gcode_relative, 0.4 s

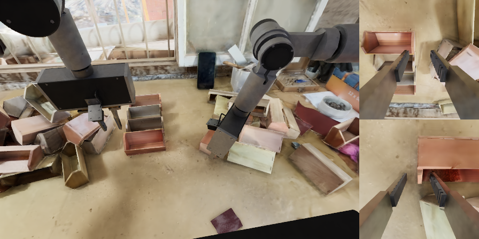R 434 -153 33, 13 16 -98, 76 -66 0, 36. L 490 125 125, 17 -1 -99, 0 100 -1, 33. Base. Head -9 43. Camera 143 -7 446, 73 -10 -68, -15 -99 -1

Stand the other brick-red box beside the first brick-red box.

T1 G91 G1 X1.6 Y1.6 Z-10.0 A0.0 B0.0 C0.0 S0.0
T2 G91 G1 X0.0 Y0.0 Z0.0 A0.0 B0.0 C0.0 S33.9
